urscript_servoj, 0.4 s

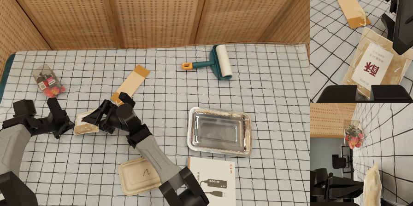R joints 36 153 117 17 -31 76, 474 244 67, 36 89 -28, -4 -28 -96, 70. L joints 21 134 102 -47 46 71, 475 331 14, 38 -63 -67, -83 -55 4, 0. Camera 244 -14 871, 37 1 -93, 2 -100 -1
servoj([0.6232, 2.6788, 2.0464, 0.2965, -0.5380, 1.3260]) # right
rq_move(14) # right
servoj([0.3619, 2.3384, 1.7861, -0.8247, 0.8113, 1.2467]) # left
rq_move(255) # left

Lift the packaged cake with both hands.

servoj([0.6232, 2.6787, 2.0499, 0.2903, -0.5398, 1.3305]) # right
rq_move(13) # right
